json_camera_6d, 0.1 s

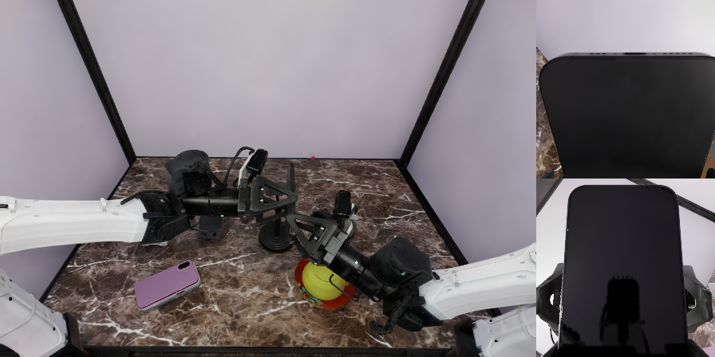R 44 83 485, -81 -56 19, -1 33 95, 72. L 37 50 495, 100 4 0, 2 -35 -94, 94. Camera 660, 1 -76 -65
{"right": {"position": [0.044, 0.083, 0.485], "rotation": [0.590, -0.762, 0.267, -0.006, 0.326, 0.945], "gripper": 0.072}, "left": {"position": [0.037, 0.050, 0.495], "rotation": [0.038, -0.937, 0.348, 0.019, -0.347, -0.938], "gripper": 0.094}}

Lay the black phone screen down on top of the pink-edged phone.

{"right": {"position": [0.044, 0.083, 0.485], "rotation": [0.590, -0.762, 0.267, -0.007, 0.326, 0.945], "gripper": 0.031}, "left": {"position": [0.038, 0.047, 0.493], "rotation": [0.019, -0.945, 0.328, 0.014, -0.327, -0.945], "gripper": 0.095}}
